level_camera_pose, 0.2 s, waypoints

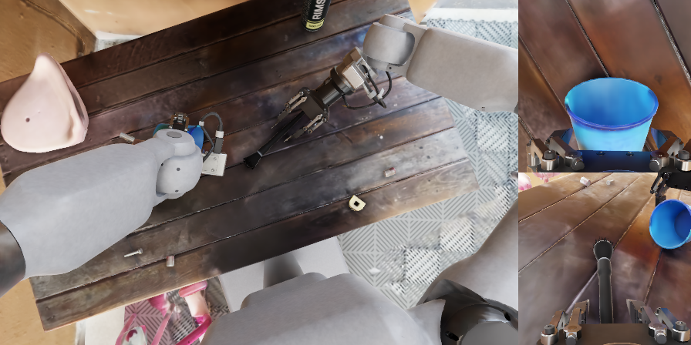R 36 786 168, -69 55 -47, -67 -22 71, 43. L -209 771 145, -22 93 29, -19 25 -95, 88. Camera 800, -2 100 9, 100 2 0
R509696292431555453433478571043 L448693286478593529481525405088

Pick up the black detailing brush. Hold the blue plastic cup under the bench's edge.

R509696292431555452433478571042 L448693286478593530480525405088
